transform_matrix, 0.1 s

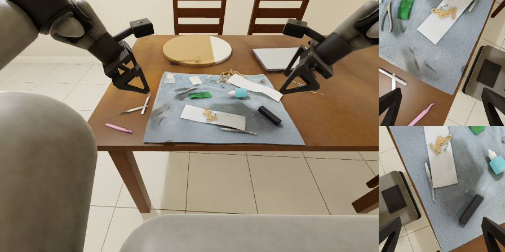R 481 -189 204, 22 48 -85, 90 -43 0, 89. L 482 188 203, 22 -48 -85, -91 -41 0, 89. Base. Camera 62 58 469, 69 0 -72, 1 -100 0
right matrix: 0.364 0.905 0.220 0.481 0.769 -0.426 0.476 -0.189 0.525 -0.004 -0.851 0.204; gripper: 0.089
left matrix: 0.352 -0.911 0.217 0.482 -0.772 -0.413 -0.482 0.188 0.529 0.002 -0.849 0.203; gripper: 0.089
base: 0.000 0.000 0.000

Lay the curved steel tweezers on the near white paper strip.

right matrix: 0.363 0.905 0.221 0.481 0.769 -0.425 0.477 -0.189 0.526 -0.003 -0.851 0.204
left matrix: 0.351 -0.911 0.218 0.482 -0.773 -0.413 -0.482 0.188 0.529 0.001 -0.849 0.203
base: 0.009 0.004 0.000
